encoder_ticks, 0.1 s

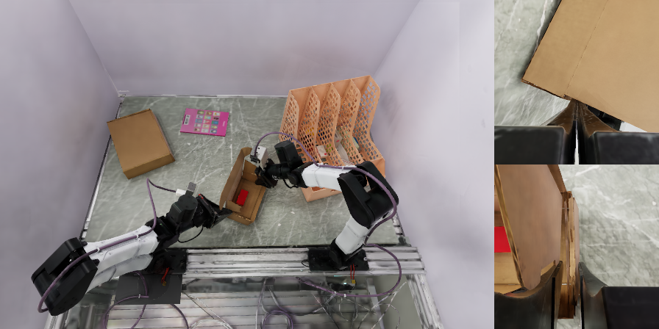R joints 31 99 46 6 -29 -24, 298 -44 32, 27 72 -64, 93 -37 -4, 18. L joints -46 50 5 17 3 -87, 155 69 74, 56 -69 -46, 29 -36 89, 0. Camera -183 45 949, 51 -5 -86, -2 -100 4
2405,3172,2571,2115,1720,1774,18,1521,2616,2099,2247,2087,1053,0

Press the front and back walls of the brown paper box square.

2396,3122,2586,2086,1709,1763,23,1524,2614,2103,2248,2091,1055,0
